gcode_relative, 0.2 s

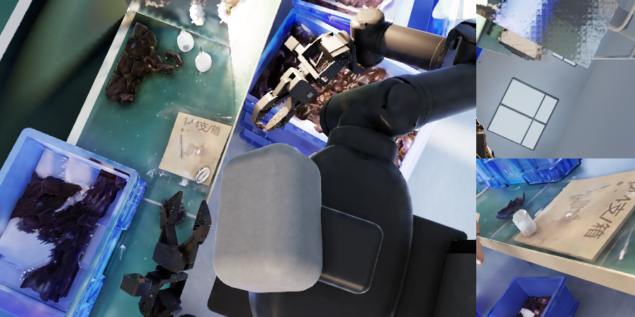R 175 -279 111, 43 75 -50, -67 -10 -73, 46. L 263 -34 202, 3 -97 25, -90 8 42, 63. Camera 129 35 1084, 7 -21 -98, -94 -33 0

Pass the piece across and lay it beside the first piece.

T1 G91 G1 X11.3 Y24.4 Z13.2 A3.5 B-2.8 C2.1 S34.8
T2 G91 G1 X0.0 Y0.0 Z0.0 A0.0 B0.0 C0.0 S61.9
